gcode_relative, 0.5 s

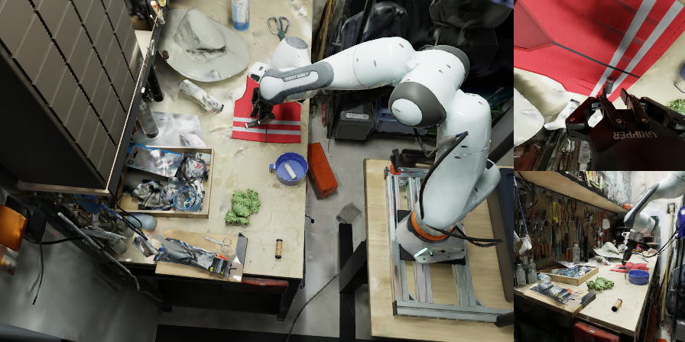R 555 -331 50, 33 16 -93, -41 91 1, 38. Camera 475 493 1265, 4 -46 -89, -100 -9 0

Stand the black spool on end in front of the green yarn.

G91 G1 X-1.4 Y0.8 Z-12.4 A0.0 B0.0 C0.0 S38.0
